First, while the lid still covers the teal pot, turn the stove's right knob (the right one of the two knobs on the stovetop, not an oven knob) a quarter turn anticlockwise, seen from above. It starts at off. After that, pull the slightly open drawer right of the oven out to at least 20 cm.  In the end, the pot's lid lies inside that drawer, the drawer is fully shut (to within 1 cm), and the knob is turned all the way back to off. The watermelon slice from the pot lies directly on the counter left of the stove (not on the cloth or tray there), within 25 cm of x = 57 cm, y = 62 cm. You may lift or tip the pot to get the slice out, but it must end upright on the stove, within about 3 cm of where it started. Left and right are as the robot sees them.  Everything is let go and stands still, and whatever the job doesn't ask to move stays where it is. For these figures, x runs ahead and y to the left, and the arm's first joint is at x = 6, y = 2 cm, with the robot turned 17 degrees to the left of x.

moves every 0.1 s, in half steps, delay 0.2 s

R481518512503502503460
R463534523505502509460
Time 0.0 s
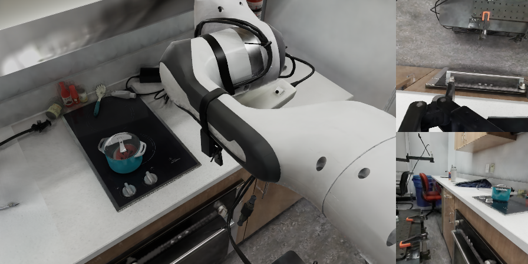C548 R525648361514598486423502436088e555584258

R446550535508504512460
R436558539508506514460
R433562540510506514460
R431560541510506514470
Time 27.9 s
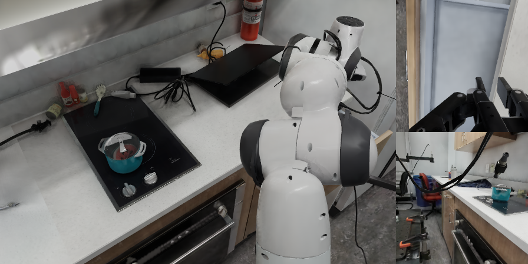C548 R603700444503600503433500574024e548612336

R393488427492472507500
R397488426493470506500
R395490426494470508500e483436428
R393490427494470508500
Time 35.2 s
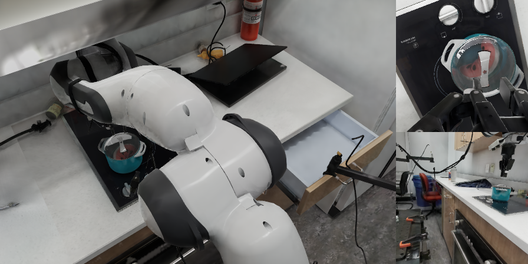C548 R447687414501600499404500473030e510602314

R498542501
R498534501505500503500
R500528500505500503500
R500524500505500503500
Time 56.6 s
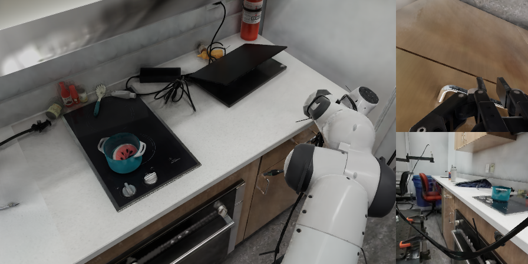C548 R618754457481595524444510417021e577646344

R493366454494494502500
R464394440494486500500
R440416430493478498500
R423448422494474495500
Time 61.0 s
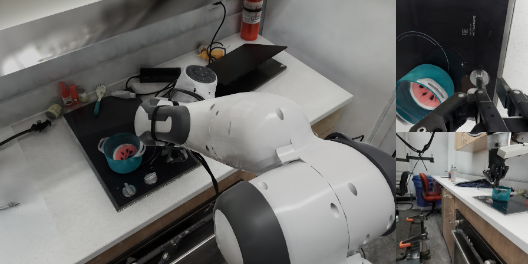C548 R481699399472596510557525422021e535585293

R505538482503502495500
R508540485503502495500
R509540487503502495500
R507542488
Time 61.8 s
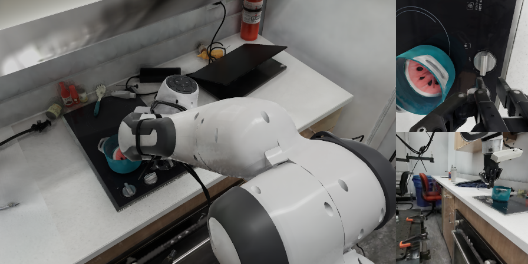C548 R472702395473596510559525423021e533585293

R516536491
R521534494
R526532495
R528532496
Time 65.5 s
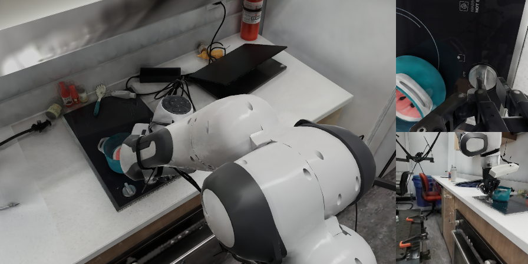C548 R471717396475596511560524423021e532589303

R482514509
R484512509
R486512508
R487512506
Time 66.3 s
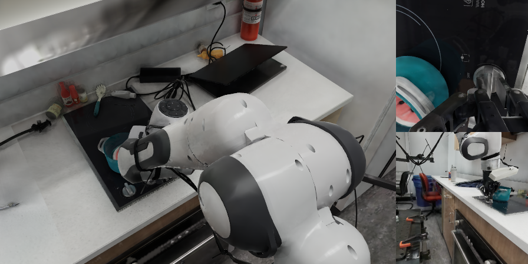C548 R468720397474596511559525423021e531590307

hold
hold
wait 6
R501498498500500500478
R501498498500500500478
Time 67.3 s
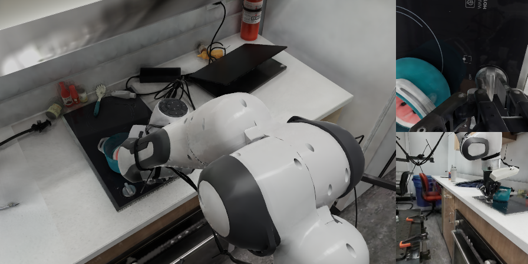C548 R468720397474596511558525423021e531590307

R501498498500500500482
R501498498500500500488
R501498498488538503488
R501498498479576508488
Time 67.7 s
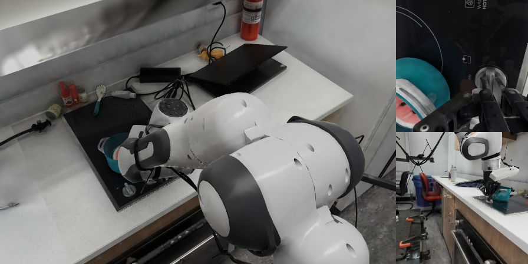C548 R468720397474596511558525423012e531590307

R501498498472604512490
R499500498469616515490
R500500500467622516490
R500500500468626518490
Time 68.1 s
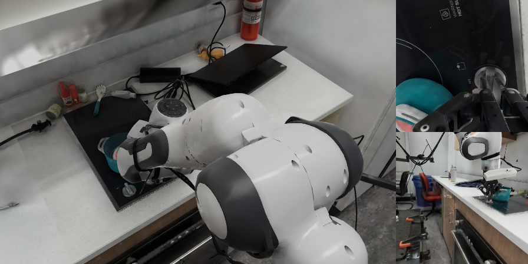C548 R468720397475596512526518405012e530590306

R500500500468626518490
R501502502466628518490
R501502502466628518490
R501502502466628518490
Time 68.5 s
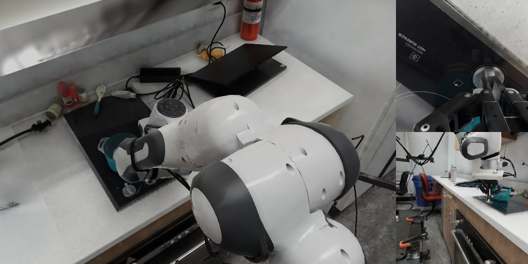C548 R468720397476596512470504405010e528590305

R501502502477590513490
R501502504486552508490
R501502504491526505490
R501502504495514504490
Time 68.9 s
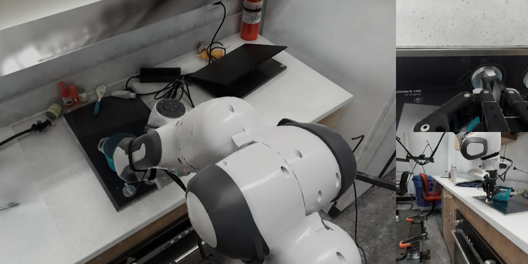C548 R468720396476596512421488439011e527590305

R501502504495510504490
R501502504497510503490
R501502504497508503490
R501502504497506503490
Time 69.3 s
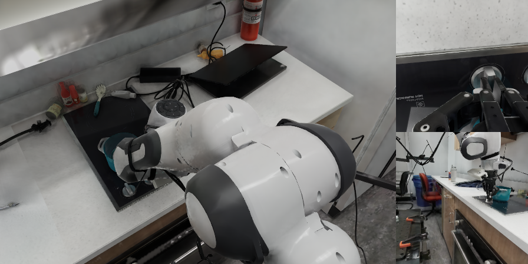C548 R468720396476596512417486446011e527590304

hold
hold
hold
hold
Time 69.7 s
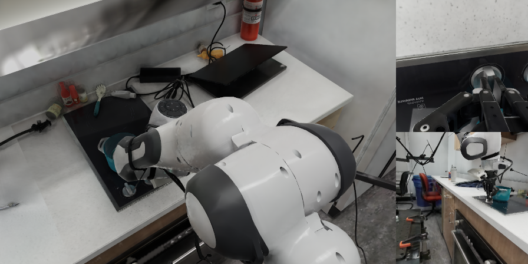C548 R468720396475596512415484449012e527590304

hold
R513476494499502498514
R523450485501504498512
R534424475503506497512
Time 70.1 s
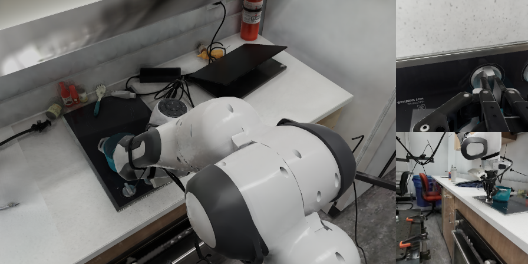C548 R468720396474596512415484450012e527590304

R538406460505502496500
R535404448508510491500
R535410442511520486500
R527430444514530483500
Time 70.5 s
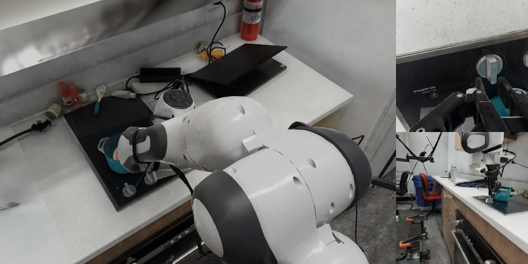C548 R472711398474596514412483457024e530587299

R520444448514538483500
R512460455516540483500
R505466461516542485500
R503472468518542484500
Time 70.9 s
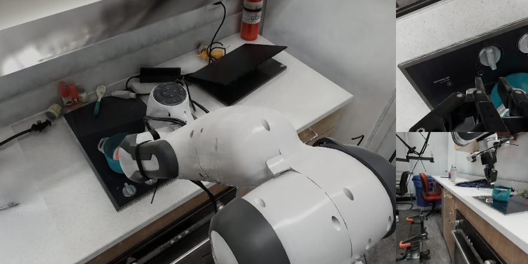C548 R475700396484596524404490475024e534584289

R503474474518542482500
R500478479518542482500
R496478487515544481500
R486480494515544481500
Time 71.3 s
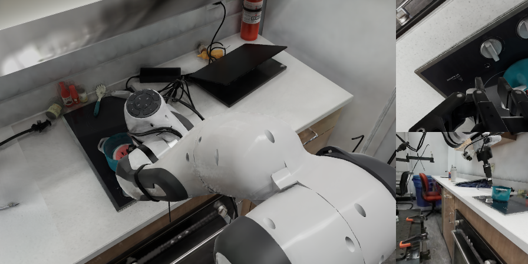C548 R474696394495594532400496498024e534583285

R478484502517544480500
R469492509518542482500
R462502513516542483500
R456506515516542483500
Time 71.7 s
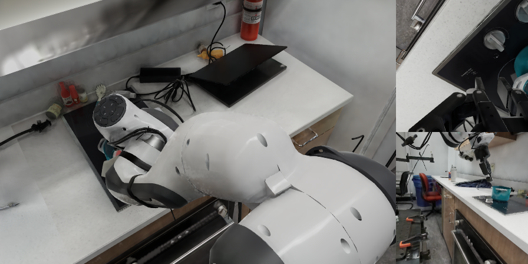C548 R473692393514591539404502530024e532583285

R451506516515542481500
R446506516515542481500
R444504516515542481500
R443504519515542481500
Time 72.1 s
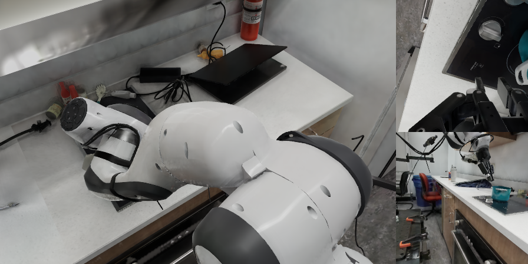C548 R470692395531587539417505555024e527586293

R444504521516542483500
R444502521514542483500
R444502523514542483500
R456502519510528485500
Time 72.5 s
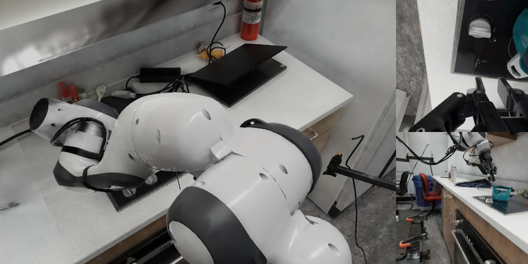C548 R465692397545582535432505574024e520591302

R458500519511524486500
R463498515509522487500
R464494513509520487500
R467494510505512490500
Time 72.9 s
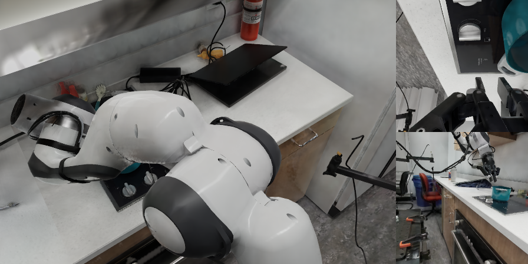C548 R460693399556578528451504587024e511599311

R467494508505512490500
R469494507505514490500
R468494505505516490500
R466496506504514491500
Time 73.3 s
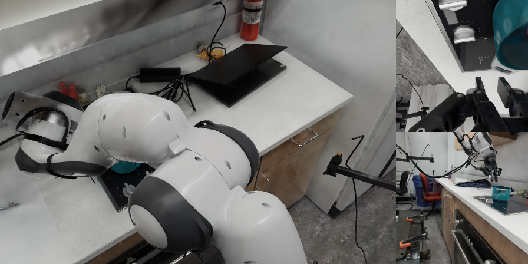C548 R457693401563574523464501593024e504606316

R471498502502508493500
R475498499
R482496495
R486492494497494497500
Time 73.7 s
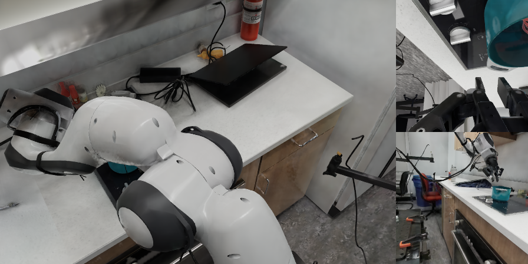C548 R455693403567571520473499596024e499612318

R487490491497492497500
R489490491497492497500
R489492491495492497500
R494494495495494497500
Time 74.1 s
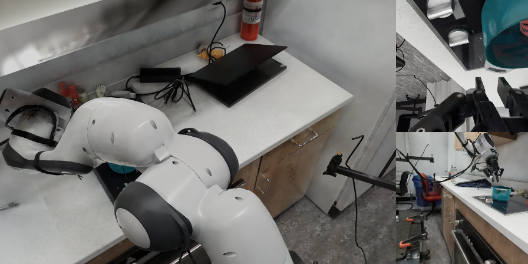C548 R454694403568571519475498597024e498614319

R500496500497494497500
R503498503
R504500505
R504500505
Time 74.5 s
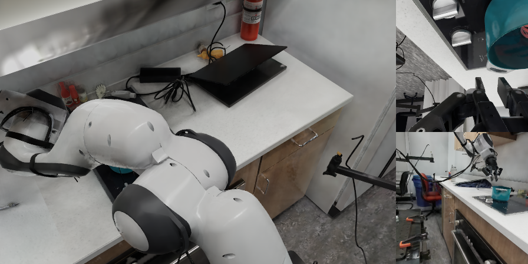C548 R452693402568570520473500596024e497614318

R503500503
hold
hold
hold
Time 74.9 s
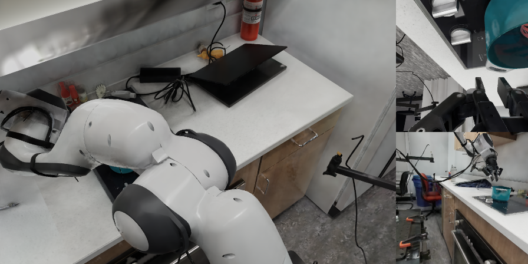C548 R453692402568570520472500596024e497614318

hold
R499522498
R498540499
R498540499
R496544501
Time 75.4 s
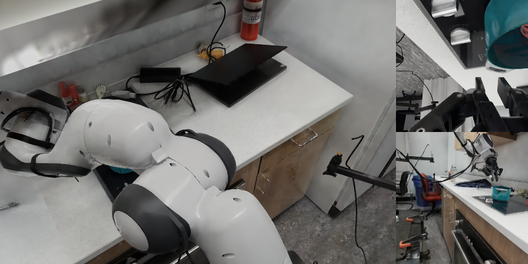C548 R453693402569570520471501596024e497614319

R494542502
R493540504504502505500
R495532504506502505500
R494528502506502507500
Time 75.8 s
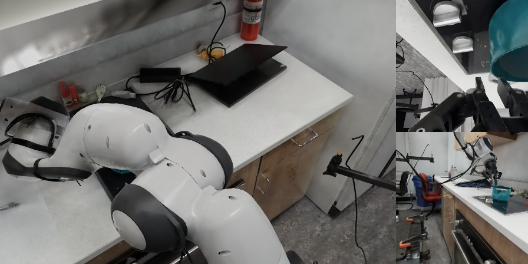C548 R453698402570569519471503596024e496616320

R494526502506502507500
R494526502506502505500
R494526502506502505500
R494528502506502505500
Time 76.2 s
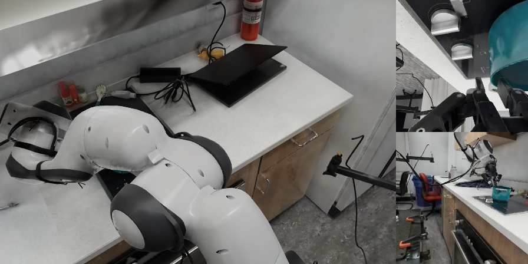C548 R453702402570569519471503596024e495617320

R494526502506500505500
R494518502506500505500
R494512502506502505500
R494508502506502507500
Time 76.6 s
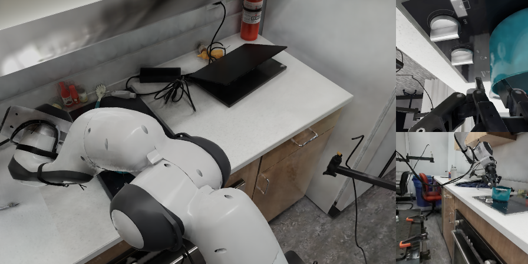C548 R453705402570569518471504596024e495618321

R494506502506502507500
R494506502506502507500
R498504499506502505500
hold
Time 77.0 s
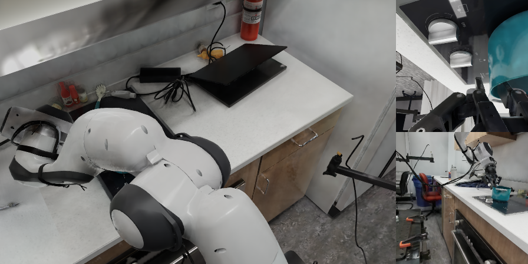C548 R453706402569570519471502596024e495618321

R501498496
R501494496
R501494496
R501496496
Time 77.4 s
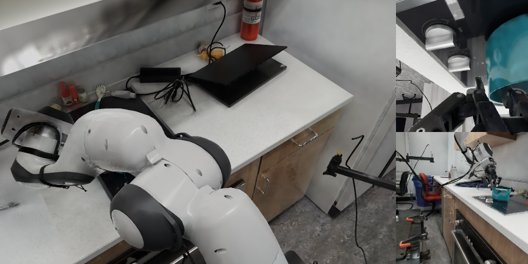C548 R452707402568570520472500596024e495618321

hold
hold
hold
hold
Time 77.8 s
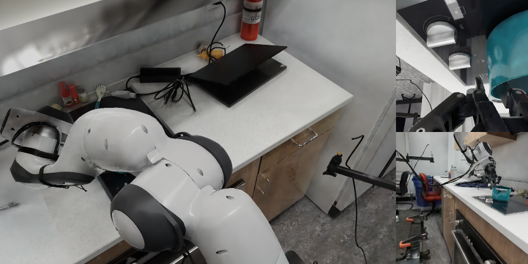C548 R453706402568570521472499596024e495617320

hold
hold
hold
R498500501500500500476
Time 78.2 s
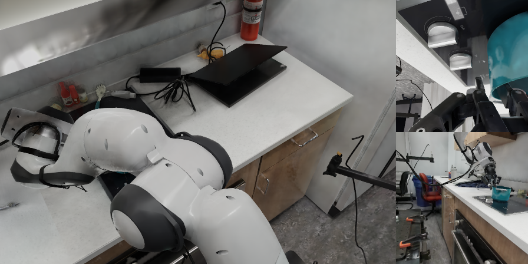C548 R453706402568570520472500596024e496617320

R499500502500500500476
R499500502500500500479
R499498502500500500490
R493472498492504507495
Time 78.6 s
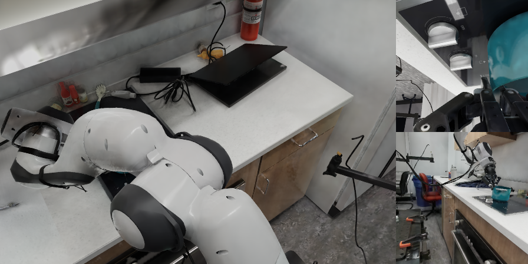C548 R453706402568570520472500596008e496617320

R486446496482506516495
R468432482474510524495
R458422471469512528495
R447436455467512528495
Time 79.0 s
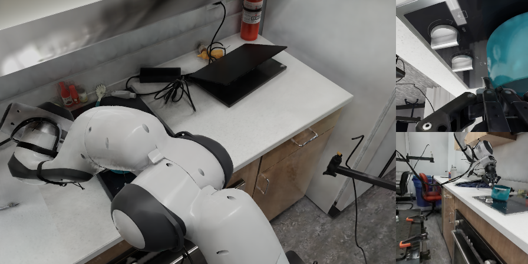C548 R451704401565574516474502597005e496617320

R438456445467510528495
R435474440468508526495
R436484437471506523495
R436488437473506520495
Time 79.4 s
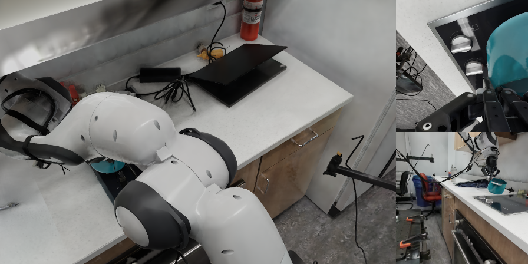C548 R442696394552585501480511597005e497615320

R436490437473506520495
R436492437475508520495
R435492440476508519495
R435494440478510519495
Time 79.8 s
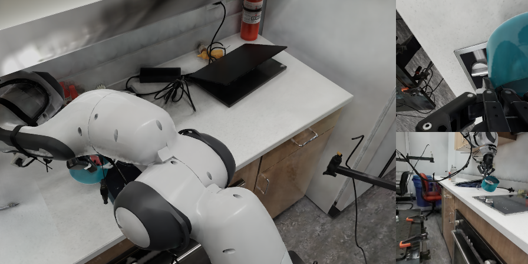C548 R431694384541591490481519596005e497615320

R434494438478510519495
R432496439479510521495
R431498441481508520495
R429498444481508522495
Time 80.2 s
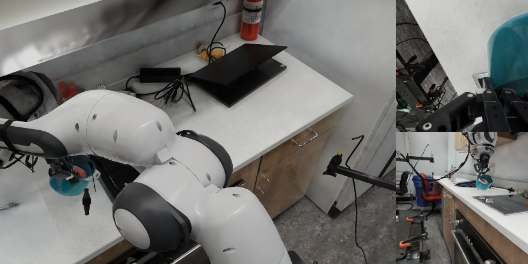C548 R421693373531593480482527595005e496616319

R429500442481510522495
R429502442482510524495
R430504439482510524495
R434504438482510524495
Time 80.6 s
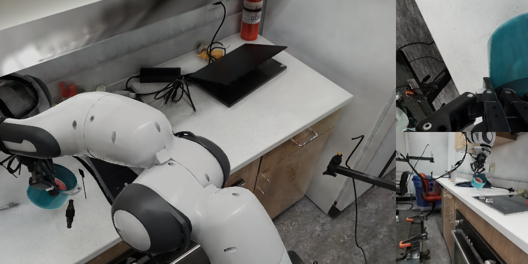C548 R410692364520594471482533593005e496616319

R437502435482510524495
R441502434483508526495
R442502431481508526495
R447504432480510531495
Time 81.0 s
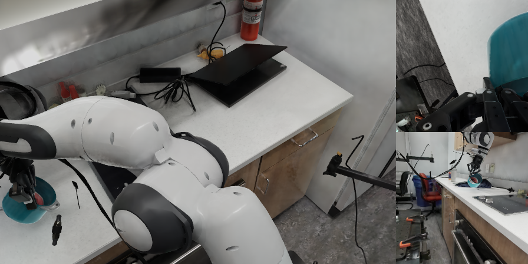C548 R399693355508593463482537591005e496615319

R451508431478510533495
R464516440478510540495
R477524448477508544495
R502528470478506546495
